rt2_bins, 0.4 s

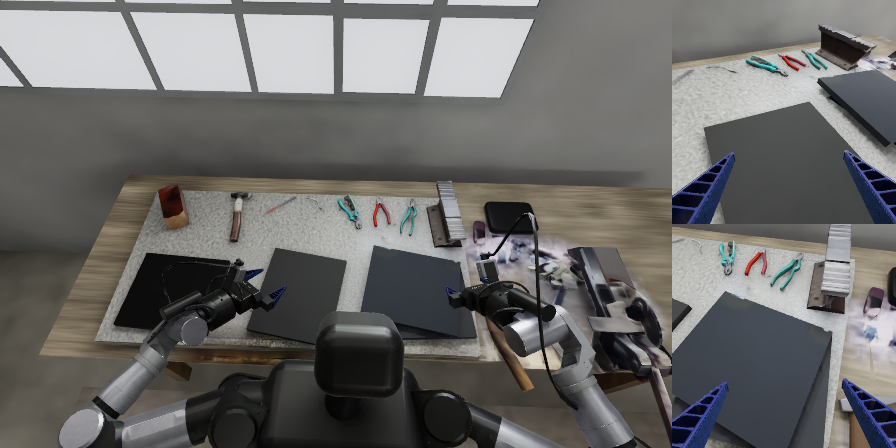R 339 -331 207, 72 24 -65, 29 -96 -3, 103. L 361 218 146, 70 -63 -34, -60 -77 19, 103. Camera -105 4 1115, 57 3 -82, 4 -100 0

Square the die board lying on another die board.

0 127 126 99 128 146 139 0 148 77 100 134 151 74 0
